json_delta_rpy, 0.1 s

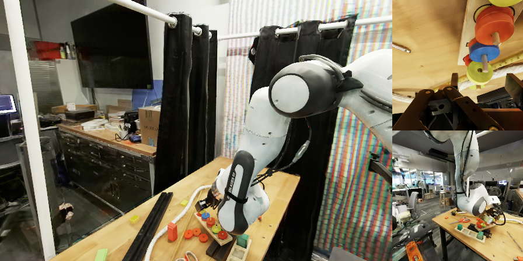R 645 -46 70, 61 -9 -79, 18 98 2, 58. Camera 136 468 606, 71 -65 -25, -68 -74 -1

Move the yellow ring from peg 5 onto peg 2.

{"arm": {"position": {"x": 1.2, "y": 0.0, "z": -2.4}}}
